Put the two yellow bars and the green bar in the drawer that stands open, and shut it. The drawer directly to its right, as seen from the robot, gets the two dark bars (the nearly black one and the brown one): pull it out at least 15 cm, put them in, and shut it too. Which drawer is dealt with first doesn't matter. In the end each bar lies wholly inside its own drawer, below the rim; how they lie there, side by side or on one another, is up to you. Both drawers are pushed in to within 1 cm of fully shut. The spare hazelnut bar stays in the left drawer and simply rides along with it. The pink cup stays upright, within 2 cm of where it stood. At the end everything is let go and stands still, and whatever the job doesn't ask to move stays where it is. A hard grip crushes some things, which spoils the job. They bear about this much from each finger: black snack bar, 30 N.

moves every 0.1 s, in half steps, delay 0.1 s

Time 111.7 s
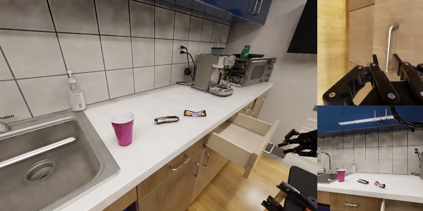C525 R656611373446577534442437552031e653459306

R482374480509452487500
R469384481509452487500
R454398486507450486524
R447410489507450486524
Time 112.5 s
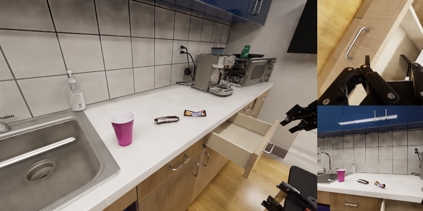C525 R647584377448584516416446509055e639444295

R430468506507462490500
R432472510507462490500
R433474513508460490500
R444480513507466490500
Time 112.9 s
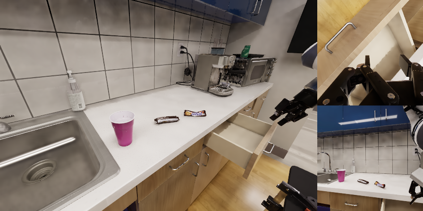C525 R636579380450586508413451491055e634442293

R437476521508462490500
R432476525510458489500
R444480522508466490500
R437480525508462490500
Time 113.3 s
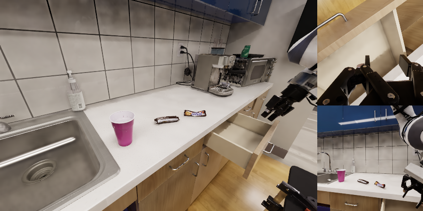C525 R626576384454589503414456474055e630442294

R432482525509460487500
R446486521508466490500
R436486523508462490500
R432488525509460487500
